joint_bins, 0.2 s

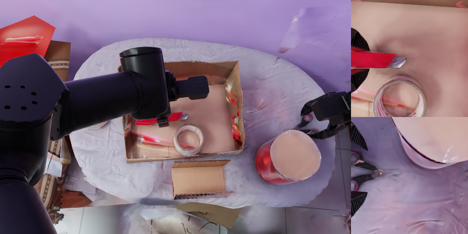R joints -31 -47 49 -78 25 2 70, 420 -304 46, -4 17 -98, 96 26 0, 63. L joints -74 31 -110 -83 37 43 -31, 449 138 40, 2 -16 -99, -100 -9 0, 28. Camera 156 193 850, 34 -10 -94, -4 -99 10

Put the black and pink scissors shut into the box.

128 128 128 128 128 128 128 169 129 128 128 129 128 127 128 0
